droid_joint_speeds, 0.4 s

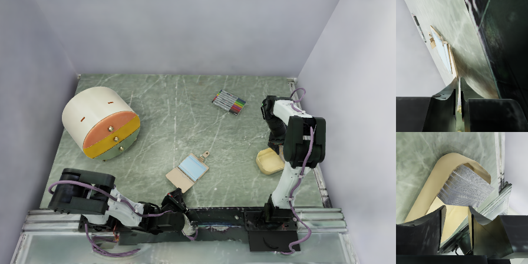R joints -2 112 76 -66 32 26, 271 -391 56, -19 -52 -83, -36 -75 55, 36. L joints -97 89 16 25 -45 54, 107 42 22, 64 -55 -53, -38 37 -85, 3. Camera -180 10 948, 52 -4 -85, -1 -100 4

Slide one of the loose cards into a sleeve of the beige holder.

[0.00, 0.00, 0.00, 0.00, 0.00, 0.00, 0.59, -0.02, 0.08, 0.00, 0.03, 0.00, -0.04, 1.00]
